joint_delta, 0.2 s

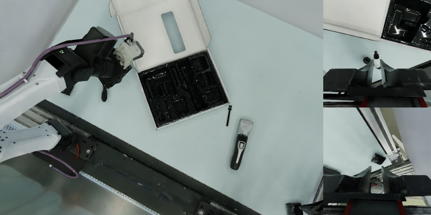R joints -50 90 60 -53 -2 -16, 167 -503 63, 11 -6 -99, -55 -83 -2, 34. L joints -13 77 53 -41 6 14, 269 235 96, 39 -21 -90, -48 -88 0, 21. Camera 148 3 757, 14 8 -99, 46 -89 0

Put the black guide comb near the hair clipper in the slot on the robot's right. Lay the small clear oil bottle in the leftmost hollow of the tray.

R498479481519502516537 L497495516480498495488
